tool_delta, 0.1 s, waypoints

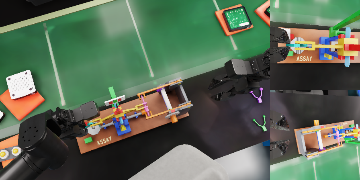R 264 935 275, -49 87 -8, -16 0 99, 23. L -183 1034 168, 24 97 8, 34 0 -94, 6. Camera 1142, 0 96 29, 100 0 0

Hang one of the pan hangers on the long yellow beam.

R500500500500500500501 L504500501500500500494
